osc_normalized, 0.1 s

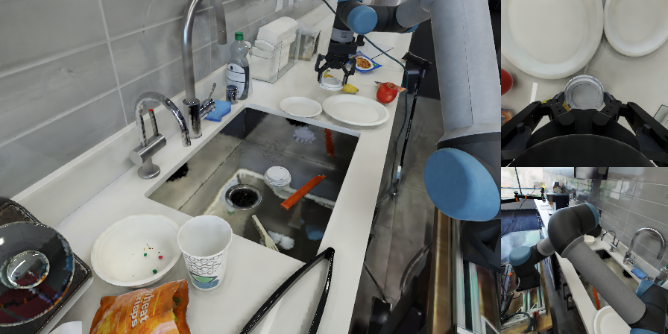R 517 -563 50, 0 1 -100, 94 34 1, 81. Camera 292 603 512, 33 -72 -61, -89 -46 5

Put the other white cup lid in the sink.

[0.000, 0.000, 0.000, 0.000, 0.000, 0.000, -0.82]
